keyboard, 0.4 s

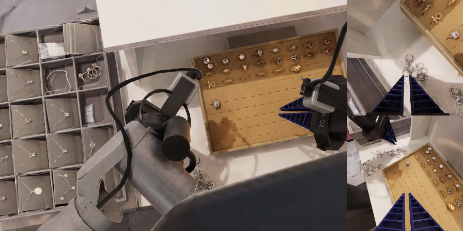R 196 745 183, -70 70 17, 23 -1 97, 10. L -23 819 193, 7 87 49, 84 21 -50, 12. Camera 875, 0 97 23, 100 0 0

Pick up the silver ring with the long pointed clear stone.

R> x1 L> a3 f11 w3 q1 x1
